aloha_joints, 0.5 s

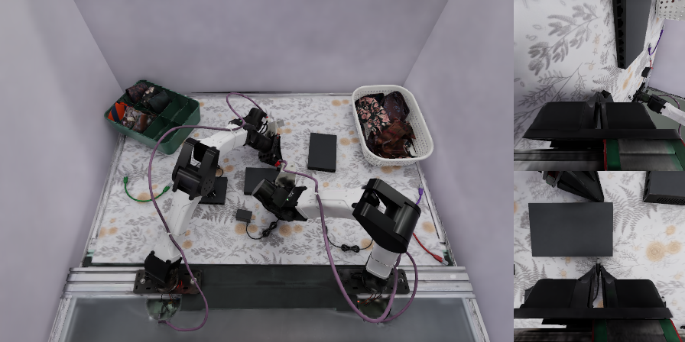R joints 58 100 53 -17 38 52, 261 -43 27, 71 -3 -70, -5 -100 -1, 9. L joints -29 143 112 -33 43 -18, 405 -53 18, -3 -75 -66, -33 -61 72, 0. Camera -188 19 950, 52 2 -85, 0 -100 -2
[-0.499, 2.488, 1.950, -0.580, 0.742, -0.318, 0.00, 1.012, 1.749, 0.932, -0.295, 0.665, 0.913, 0.09]

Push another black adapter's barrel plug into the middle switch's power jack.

[-0.499, 2.488, 1.950, -0.580, 0.742, -0.318, 0.00, 0.987, 1.761, 0.947, -0.284, 0.655, 0.889, 0.00]
